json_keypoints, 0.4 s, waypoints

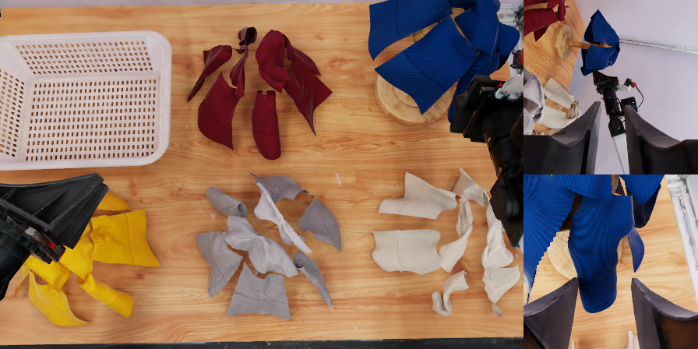R 453 -349 188, 90 -12 -42, -12 -99 2, 52. L 278 194 351, 86 -46 -22, 20 -10 98, 23. Camera 149 1 823, 28 0 -96, -2 -100 0
{"right": {"points": [345.3, -335.3, 238.3, 457.7, -313.5, 187.6, 449.1, -384.8, 188.8]}, "left": {"points": [174.2, 248.3, 377.1, 282.0, 191.5, 371.9, 273.4, 195.7, 329.7]}}

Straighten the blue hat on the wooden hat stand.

{"right": {"points": [376.3, -336.4, 229.8, 489.6, -313.3, 181.7, 481.7, -385.0, 182.6]}, "left": {"points": [174.2, 248.3, 377.3, 282.0, 191.4, 372.3, 273.3, 195.7, 329.4]}}
